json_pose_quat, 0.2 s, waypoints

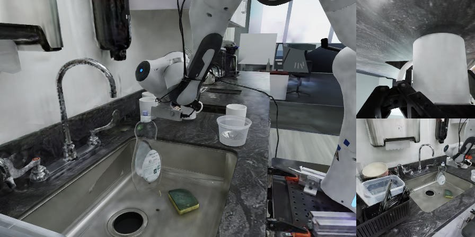R 547 -284 203, -22 -81 -55, 97 -24 -2, 68. Camera 263 647 487, 32 -89 -33, -94 -34 0
{"arm": {"position": [0.547, -0.284, 0.203], "rotation": [0.285, 0.690, 0.546, -0.381], "gripper": 0.068}}

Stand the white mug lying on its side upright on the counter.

{"arm": {"position": [0.553, -0.290, 0.194], "rotation": [0.300, 0.685, 0.547, -0.376], "gripper": 0.027}}
